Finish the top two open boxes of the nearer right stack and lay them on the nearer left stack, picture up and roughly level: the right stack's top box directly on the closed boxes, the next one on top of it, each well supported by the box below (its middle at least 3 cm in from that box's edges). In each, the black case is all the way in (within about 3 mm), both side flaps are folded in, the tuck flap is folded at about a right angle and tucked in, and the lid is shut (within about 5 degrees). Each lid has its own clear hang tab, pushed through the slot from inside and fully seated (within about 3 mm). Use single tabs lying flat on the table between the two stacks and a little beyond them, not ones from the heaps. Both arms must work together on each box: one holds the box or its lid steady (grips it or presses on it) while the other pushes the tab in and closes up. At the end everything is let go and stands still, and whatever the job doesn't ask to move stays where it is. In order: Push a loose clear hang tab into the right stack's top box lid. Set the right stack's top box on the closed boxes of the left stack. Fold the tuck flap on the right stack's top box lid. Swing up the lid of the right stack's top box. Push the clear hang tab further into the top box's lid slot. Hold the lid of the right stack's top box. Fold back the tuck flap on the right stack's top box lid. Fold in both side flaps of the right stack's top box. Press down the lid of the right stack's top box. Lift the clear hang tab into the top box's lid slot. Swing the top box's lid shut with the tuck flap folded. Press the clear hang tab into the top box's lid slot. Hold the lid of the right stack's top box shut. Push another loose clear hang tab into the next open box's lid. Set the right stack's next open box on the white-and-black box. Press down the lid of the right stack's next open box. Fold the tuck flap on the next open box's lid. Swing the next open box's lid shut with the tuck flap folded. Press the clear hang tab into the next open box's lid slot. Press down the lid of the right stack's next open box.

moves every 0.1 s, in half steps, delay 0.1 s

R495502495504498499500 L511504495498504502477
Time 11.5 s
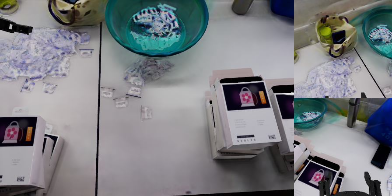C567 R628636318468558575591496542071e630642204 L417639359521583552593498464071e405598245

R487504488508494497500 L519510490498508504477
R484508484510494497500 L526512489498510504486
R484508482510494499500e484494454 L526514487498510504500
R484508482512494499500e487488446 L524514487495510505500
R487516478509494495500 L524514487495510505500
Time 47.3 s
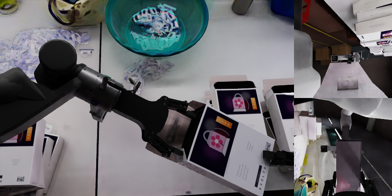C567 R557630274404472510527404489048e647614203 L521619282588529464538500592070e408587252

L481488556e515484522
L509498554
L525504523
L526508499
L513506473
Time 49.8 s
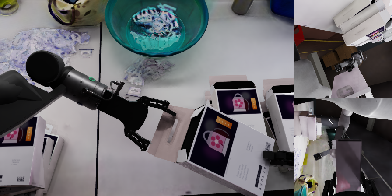C567 R557630274404472510527404489048e647614203 L511630286588529463546464581070e407587251

L463436520
L482458512
L501482504
L513500496
L517504492
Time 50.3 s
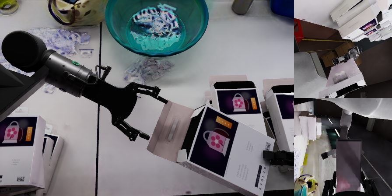C567 R557630274404472510527404489048e647614203 L507620289589529464545463581070e406584248

L515506490e505486507
L509506493e503486504
L509504495
L511504495
L513504494
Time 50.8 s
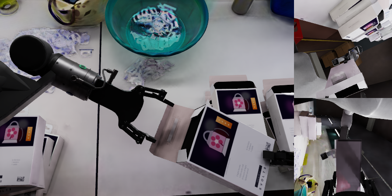C567 R557630274404472510527404489048e647614203 L510621287589529464545463581070e407583249

L513506494
L509506495
L502504496
hold
hold
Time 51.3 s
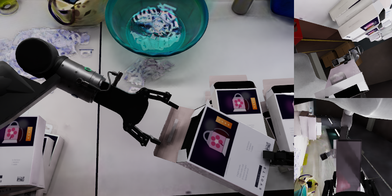C567 R557630274404472510527404489048e647614203 L512622287589529464545463581070e407583250

hold
L490512503487496506500
L479524507472492511500
L479542509466488514500
L485556508466488514500
L496552501468490514500
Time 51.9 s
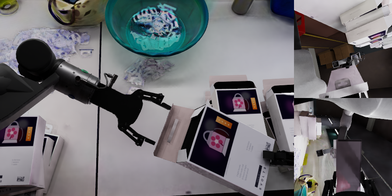C567 R557630274404472510527404489048e647614203 L509628288589529464542482589070e407583250

L504544499468492512500
L517522494483494506500
L523508491
L517476490e504480500
L507454495e501472494
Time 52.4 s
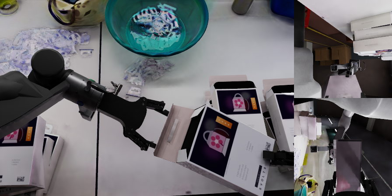C567 R557630274404472510527404489048e647614203 L512634287589529464537500593070e409584253

L502450500
L502456498
L508462497
L515464494
L521468491
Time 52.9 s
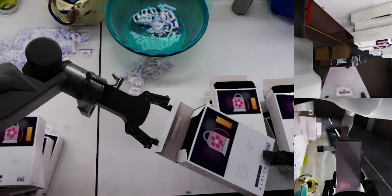C567 R557630274404472510527404489048e647614203 L513624286589529464537500593070e408580251

L528472489
L532480488
L534484486
L526490487
L517494490
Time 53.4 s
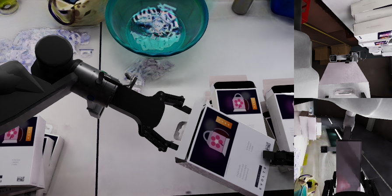C567 R557630274404472510527404489048e647614203 L520619284589529465537500593070e409578252

L506500497
L502504500
L491524505
L483542508
L481550504
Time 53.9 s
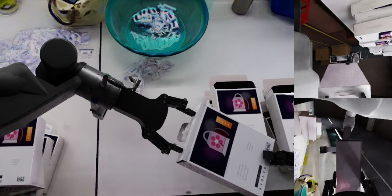C567 R557630274404472510527404489048e647614203 L521622283589529464538499593070e410578253

L484548500
L483530474
L480512451
L484492464
L491482489
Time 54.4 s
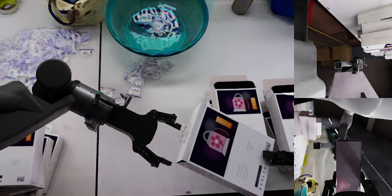C567 R557630274404472510527404489048e647614203 L516630277589529464538500593070e407581249

L494478501
L492474503
L498472504
L504472502
L509484507
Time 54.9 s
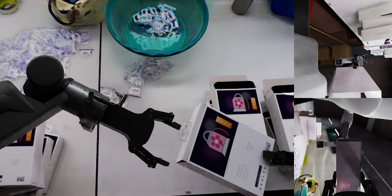C567 R557630274404472510527404489048e647614203 L515624277589529464537500593070e406581246

L512494514
L509498511
L510500503
L512502501
L512500499
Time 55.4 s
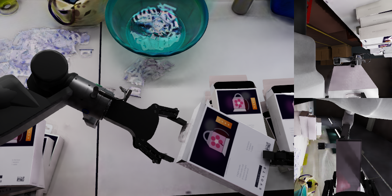C567 R557630274404472510527404489048e647614203 L517623279589529464537500593070e407579248

L510500497
L513502496
L513504494e507490511
L511502493
L506500497
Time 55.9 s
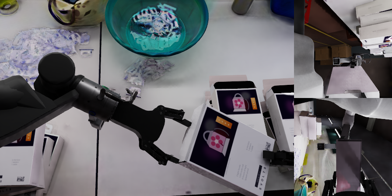C567 R557630274404472510527404489048e647614203 L520624278589529465537499593070e408579250

L506498497
L505498495
R496498500 L505498495
R496498500 L505498495
R496498500 L505498495
R496496498 L505498495
R496496498 L503496494
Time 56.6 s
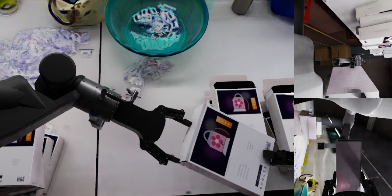C567 R557631274405472510527404489048e647614203 L520624279589529465537500593070e408578250

R496496498 L499496496
R496498498 L494494499
R496498498 L490492503
L487492508
L486492512
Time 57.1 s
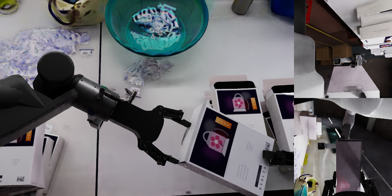C567 R556631274404472510527404489048e647614203 L519624278589529464538500593070e408578250

L488494513
L491494511
L491492511
L491492511
L493494509
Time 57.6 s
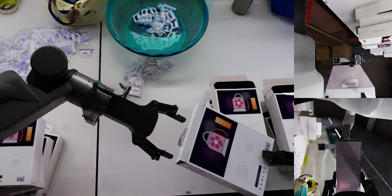C567 R556630274404472510527404489048e647614203 L516623281589529464538500593070e408578249

L498496504
hold
hold
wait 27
L506476503
L514452504
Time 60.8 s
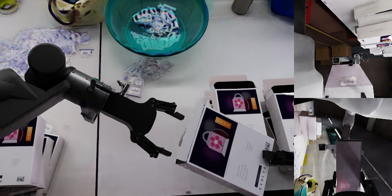C567 R556630274404472510527404489048e647614203 L516621281589529464537500593070e408577249

L522444503
L528450499
L525472497
L517494494
L513502494
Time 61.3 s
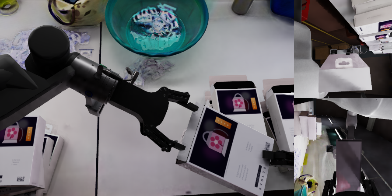C567 R556630274404472510527404489048e647614203 L521611282589529464538499593070e409574250

L515502494
L513502496
L506502497
hold
hold
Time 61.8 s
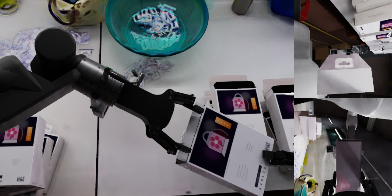C567 R556630274404472510527404489048e647614203 L523611281589529464538499593070e410574251

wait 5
L500504500
L500508500
L498508500
L498508500
L498508500
L496508501
L496506501
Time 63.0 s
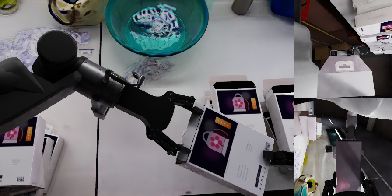C567 R556630274404472510527404489048e647614203 L523613281589529464538499593070e410574251

L496504501
L496504503
L496506503
L494506503
L500500500
L500500500
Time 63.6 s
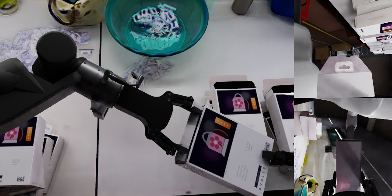C567 R556631274404472510527404489048e647614203 L523613281589529464538499593070e410574251

hold
hold
L496500503
L491500505
L487502506
L485502508
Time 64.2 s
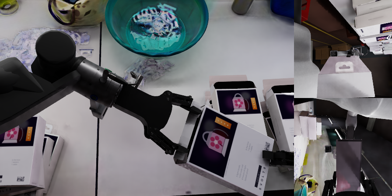C567 R556630274404472510527404489048e647614203 L522613281589529464538500593070e410574251

L485504508
L485504508
L489504505
L489506505
L487506504
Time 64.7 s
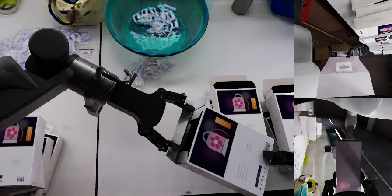C567 R556630274404472510527404489048e647614203 L519614283589529464538499593070e409575250

L487506504
L494506503
L496504501
L498504502
L498504502
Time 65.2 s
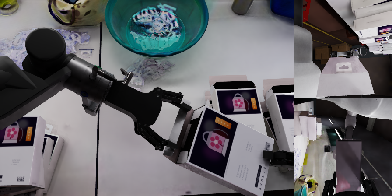C567 R556630274404472510527404489048e647614203 L518614283589529464538499593070e409575250

L498504502
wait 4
L502492498500502500492
L504484497500502500492
L511488493500502500494
L517494492
L513500494
L504504497
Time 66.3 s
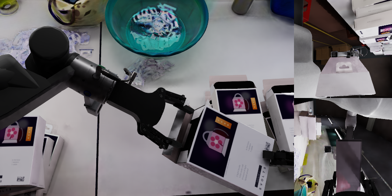C567 R556630274405472510527404489048e647614203 L519614282588529463538500592062e409575251

L494506503
L487506506
L478508511
L476510511
L478516511
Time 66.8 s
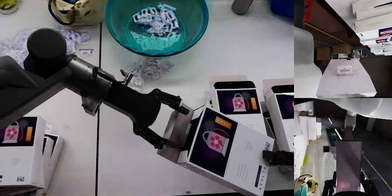C567 R556630274404472510527404489048e647614203 L517616283588529463539500592062e409576251

L485516510
L489512507
L492510503
L494510503
L496510503
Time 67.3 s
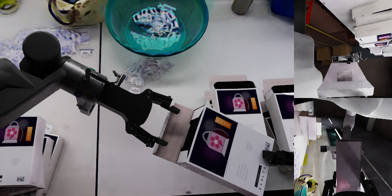C567 R556630274404472510527404489048e647614203 L513620285588529463539500592062e409577250

L496506503
L498506502
L498508502
L498506502
hold
